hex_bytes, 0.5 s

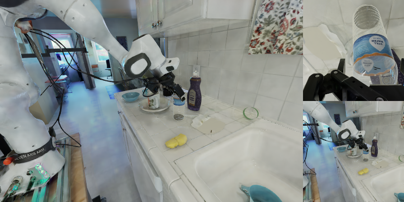R 130 245 611, 51 84 17, -31 -1 95, 88. Camera 376, -3 38 92, 100 7 0

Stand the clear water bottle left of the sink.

8048067FD800800800574
